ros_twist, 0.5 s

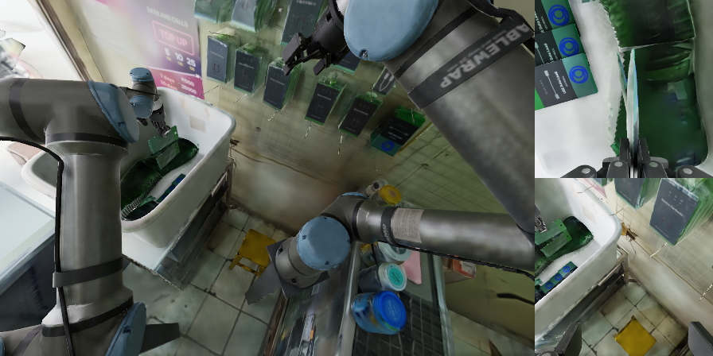R 370 -353 435, 48 3 -88, 2 -100 -2, 88. L 793 40 -96, 3 -1 -100, 84 54 2, 9. Camera -59 -40 663, 49 -36 -80, -37 -91 19

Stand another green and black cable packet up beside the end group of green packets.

right_twist: {linear: {x: 0.000, y: 0.000, z: 0.000}, angular: {x: 0.00, y: 0.00, z: 0.00}}
right_gripper: {position: 0.088}
left_twist: {linear: {x: 0.023, y: 0.024, z: -0.002}, angular: {x: 0.01, y: 0.03, z: 0.16}}
left_gripper: {position: 0.000}
